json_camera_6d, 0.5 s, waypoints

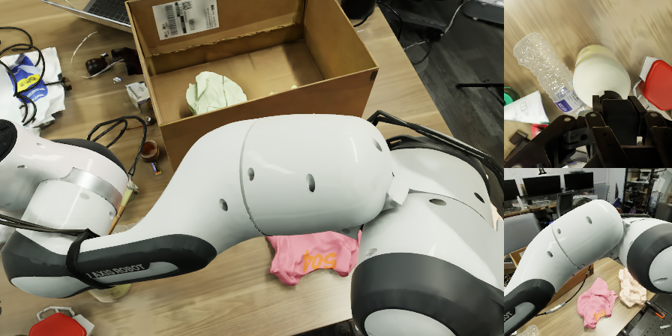R -295 144 810, 0 49 87, -35 82 -46, 28. Camera 997, 0 -49 -87
{"arm": {"position": [-0.295, 0.144, 0.810], "rotation": [0.938, 0.302, -0.169, -0.346, 0.816, -0.463], "gripper": 0.028}}

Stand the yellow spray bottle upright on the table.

{"arm": {"position": [-0.298, 0.116, 0.761], "rotation": [0.938, 0.300, -0.172, -0.346, 0.814, -0.467], "gripper": 0.000}}
